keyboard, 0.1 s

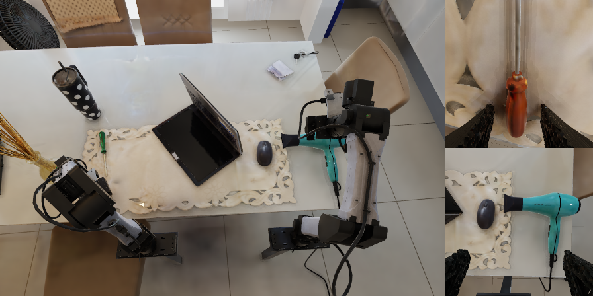R 313 682 415, -2 89 45, 100 0 6, 94. L -444 979 277, 5 100 -7, 84 -1 55, 49. Camera 996, 1 89 45, 100 -1 0

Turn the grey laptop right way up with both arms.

L> d6 r16 w6 q1 j1
